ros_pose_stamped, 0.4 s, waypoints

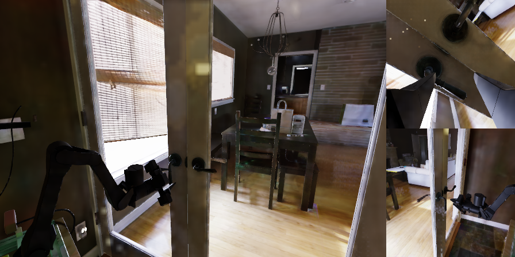R 492 13 152, 100 10 -3, 4 -58 -81, 62. Camera 27 -608 546, 68 70 -22, 71 -70 0
pose: {position: {x: 0.4922, y: 0.0125, z: 0.1517}, orientation: {x: -0.653, y: 0.295, z: -0.606, w: 0.347}}
gripper: {position: 0.0617}

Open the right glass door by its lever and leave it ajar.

pose: {position: {x: 0.5119, y: -0.0585, z: 0.1791}, orientation: {x: -0.478, y: 0.488, z: -0.630, w: 0.371}}
gripper: {position: 0.0552}
